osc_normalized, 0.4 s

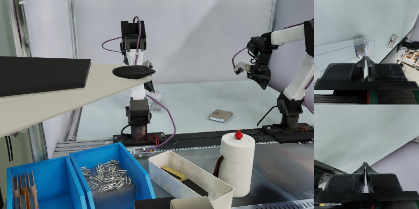R 240 -300 124, 38 -4 -92, 87 -33 37, 0. L 365 206 91, 3 -63 -77, -34 -74 59, 4. Camera -1033 393 534, 93 -14 -35, -15 -99 0

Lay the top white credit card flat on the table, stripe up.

[0.000, 0.000, 0.000, 0.000, 0.000, 0.000, 1.00, -0.001, -0.006, 0.089, 0.062, -0.022, -0.008, 1.00]
